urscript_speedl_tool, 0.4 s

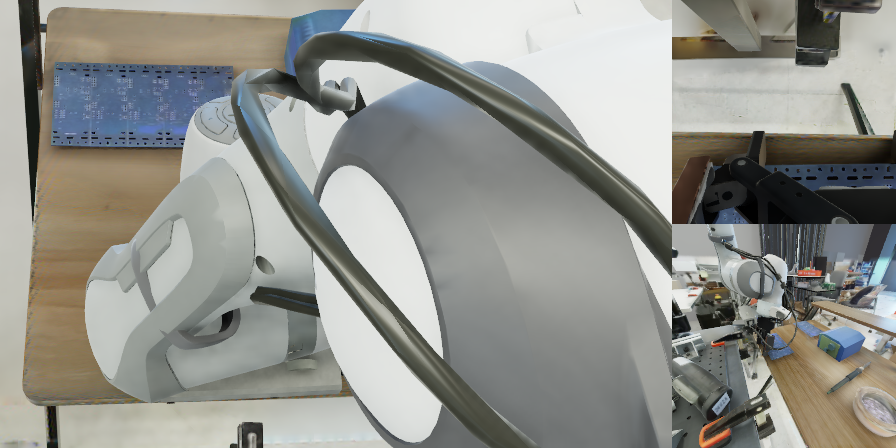R 39 859 267, 3 97 -26, -99 0 -11, 90. Camera 859, 15 87 46, 99 -17 0

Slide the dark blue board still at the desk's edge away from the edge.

speedl(in_tool([-0.043, -0.003, -0.002, -0.03, -0.01, 0.02]), a=5)
rq_move(1)
